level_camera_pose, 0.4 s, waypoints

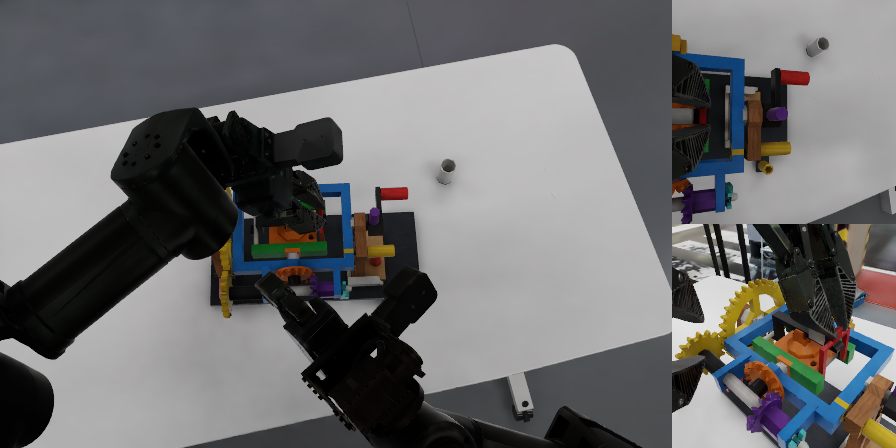R -86 874 247, -51 65 57, 46 76 -45, 30. L -26 893 368, 45 89 4, 4 2 -100, 16. Camera 1099, 0 93 37, 100 0 0
R478718312449565557546576455030 L493723342545589504504502400016

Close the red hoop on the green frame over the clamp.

R478718312449565557546576455031 L492723342545589504505502400003
